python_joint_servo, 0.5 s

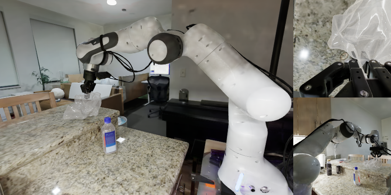R joints 7 44 -18 -61 21 119 -29, 824 -36 118, 26 8 -96, -30 95 0, 15. Camera 115 544 315, 43 -87 -24, -90 -44 -1
arm.servo_j([0.117, 0.773, -0.311, -1.073, 0.369, 2.073, -0.502])
arm.gripper.move(0.015)

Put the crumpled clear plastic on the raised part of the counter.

arm.servo_j([0.110, 0.795, -0.301, -1.055, 0.392, 2.100, -0.507])
arm.gripper.move(0.000)
